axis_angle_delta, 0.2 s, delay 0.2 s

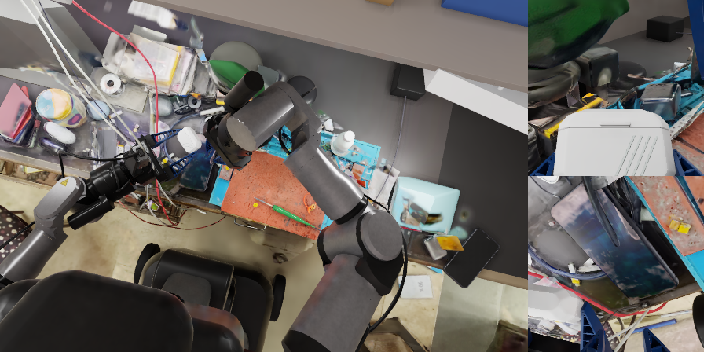R 348 8 115, -17 40 -90, -60 -77 -23, 22. L 367 88 71, 71 -70 -9, -70 -71 0, 61. Camera 233 -138 942, 12 2 -99, 24 -97 1

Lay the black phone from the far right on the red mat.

right position: -2.5 -10.3 0.4; rotation: 0.30 -0.95 -0.08 9.6; gripper: 2.2
left position: 0.0 0.0 0.0; gripper: 1.9
